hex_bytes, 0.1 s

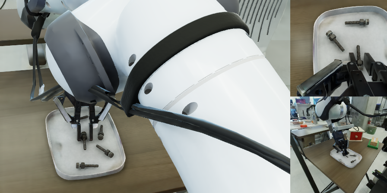R -35 671 666, 12 79 -60, -98 1 -19, 22. Camera 690, 9 63 77, 99 -15 0

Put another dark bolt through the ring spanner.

800800800800800800C71
